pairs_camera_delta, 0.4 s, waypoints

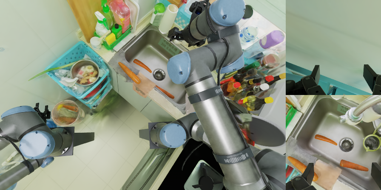R 172 -247 651, -14 -11 98, 96 22 16, 88. L -753 74 1044, -13 -93 34, -22 -30 -93, 71. Camera 1748, 14 -25 -96

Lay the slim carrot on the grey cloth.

R: position x=-76 y=-31 z=+139 rotation rx=-16.9 ry=+5.5 rz=+23.9 | L: grip=-1
